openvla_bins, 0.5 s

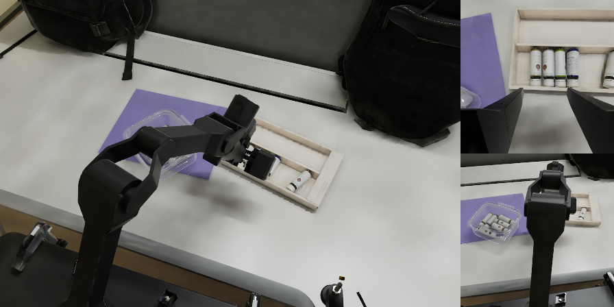R 25 10 935, 23 16 96, 87 41 -28, 55. Camera 851, 0 -59 -81

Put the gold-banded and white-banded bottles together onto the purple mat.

128 133 144 126 129 130 163
